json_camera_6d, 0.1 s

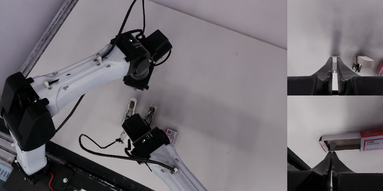R 53 212 691, 3 34 94, 54 -80 27, 0. L -20 -32 709, 5 10 99, 94 34 -8, 3. Camera 759, 1 -31 -95
{"right": {"position": [0.053, 0.212, 0.691], "rotation": [-0.841, -0.498, 0.210, 0.539, -0.798, 0.268], "gripper": 0.000}, "left": {"position": [-0.020, -0.032, 0.709], "rotation": [0.345, -0.936, 0.074, 0.937, 0.339, -0.085], "gripper": 0.003}}

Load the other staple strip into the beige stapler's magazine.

{"right": {"position": [0.051, 0.215, 0.698], "rotation": [-0.845, -0.495, 0.205, 0.534, -0.802, 0.268], "gripper": 0.000}, "left": {"position": [-0.020, -0.032, 0.709], "rotation": [0.345, -0.936, 0.074, 0.937, 0.339, -0.085], "gripper": 0.002}}
